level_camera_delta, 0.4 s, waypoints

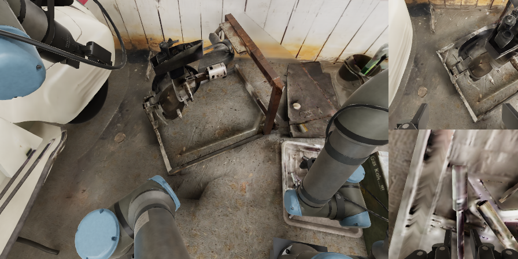R 409 922 193, -7 100 3, 99 7 14, 26. L -279 342 393, 9 89 45, 99 -2 -14, 88. Camera 944, -6 87 49, 100 7 0

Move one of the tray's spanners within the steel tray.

R503476501498501499501
